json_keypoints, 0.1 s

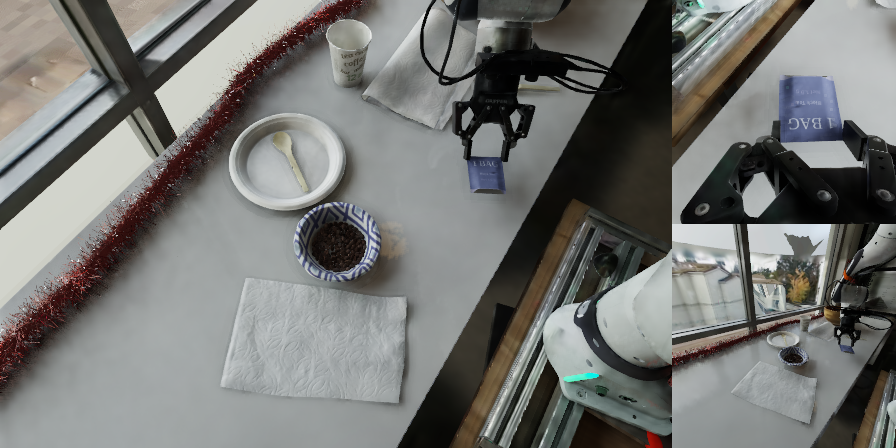R 292 -205 50, -35 61 -71, 86 51 1, 64. Camera 260 346 735, 25 -37 -90, -84 -55 0
{"arm": {"points": [334.5, -277.9, 134.9, 255.7, -226.3, 49.4, 328.2, -183.1, 50.3]}}

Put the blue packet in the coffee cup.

{"arm": {"points": [332.4, -276.4, 140.0, 253.0, -225.2, 55.0, 324.9, -182.4, 54.8]}}
